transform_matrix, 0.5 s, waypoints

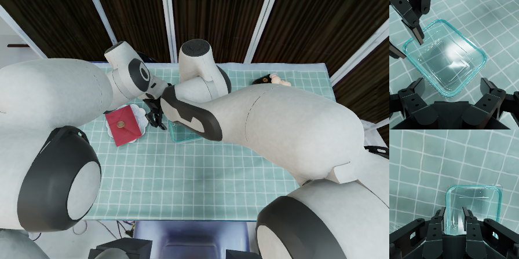R 574 40 110, -1 1 -100, -95 -30 0, 25. L 541 121 81, -25 -47 -84, -89 46 1, 85. Camera 199 3 830, 38 3 -92, 11 -99 1
right matrix: 0.302 -0.953 -0.007 0.574 -0.953 -0.302 0.011 0.040 -0.013 0.003 -1.000 0.110; gripper: 0.025
left matrix: -0.386 -0.887 -0.253 0.541 -0.751 0.461 -0.473 0.121 0.536 0.008 -0.844 0.081; gripper: 0.085

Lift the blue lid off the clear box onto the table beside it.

right matrix: 0.302 -0.953 -0.001 0.577 -0.953 -0.302 0.003 0.041 -0.003 0.000 -1.000 0.105
left matrix: -0.383 -0.889 -0.251 0.542 -0.747 0.458 -0.481 0.122 0.543 0.003 -0.840 0.079
